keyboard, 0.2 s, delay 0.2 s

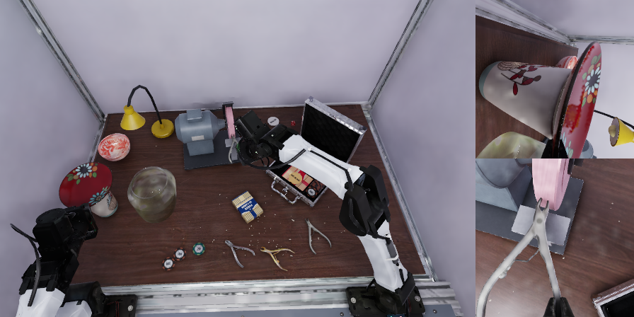R 17 744 525, -23 84 49, 90 0 43, 6. L -455 728 327, -24 48 85, -13 -88 46, 4. Camera 882, -2 83 56, 100 2 0

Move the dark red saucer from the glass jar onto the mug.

R> x6 L> f1 z28
